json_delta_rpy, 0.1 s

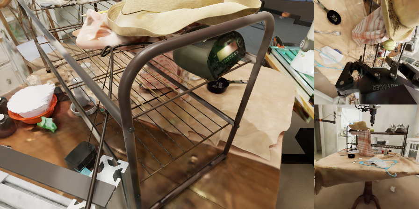R 694 165 392, 26 33 -91, 61 68 42, 82. Camera 661 892 496, 4 -76 -64, -100 -6 0

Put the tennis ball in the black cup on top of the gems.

{"arm": {"position": {"x": 9.1, "y": 10.1, "z": -0.8}, "rotation": {"roll": 0.2, "pitch": 0.0, "yaw": 0.0}, "grip": 0.98}}
